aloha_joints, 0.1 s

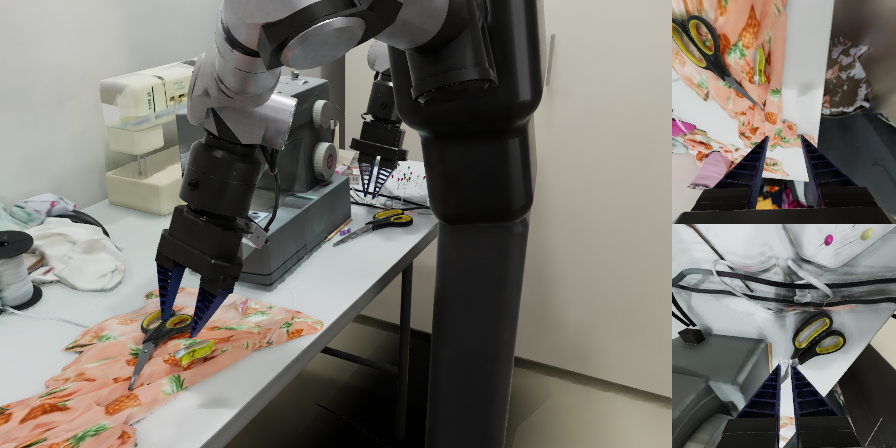R joints -37 -102 75 -136 124 -31 -116, 199 -279 62, 15 18 -97, -99 7 -14, 15. L joints -81 100 -104 -136 53 61 128, 281 393 121, 21 22 -95, -93 34 -13, 49. Camera -129 1082 586, 26 -88 -39, -96 -28 0
[-1.419, 1.752, -1.807, -2.371, 0.923, 1.071, 2.233, 0.48, -0.639, -1.774, 1.312, -2.377, 2.172, -0.537, -2.019, 0.15]

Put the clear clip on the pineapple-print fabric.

[-1.419, 1.752, -1.807, -2.371, 0.923, 1.071, 2.233, 0.49, -0.688, -1.594, 1.339, -2.401, 2.279, -0.602, -1.923, 0.00]
